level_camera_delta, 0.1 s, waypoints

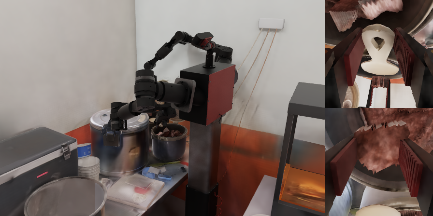R -107 799 2093, 0 100 -1, 93 0 37, 40. L -18 813 1866, -16 72 67, -93 11 -34, 32. Camera 1045, 0 34 94, 100 0 0

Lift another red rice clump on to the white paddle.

R492480486501501500501 L501501499500500500468
